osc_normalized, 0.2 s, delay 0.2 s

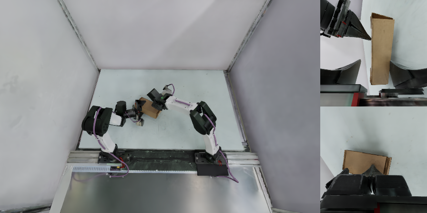R 350 47 78, 57 9 -82, -38 -85 -36, 0. L 344 135 68, 39 -87 -31, -37 16 -92, 88. Camera -179 2 985, 50 2 -87, 1 -100 -1

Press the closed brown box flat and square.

[0.003, 0.000, 0.001, -0.003, -0.005, -0.002, 1.00, -0.005, -0.003, 0.003, -0.004, -0.004, -0.004, -1.00]
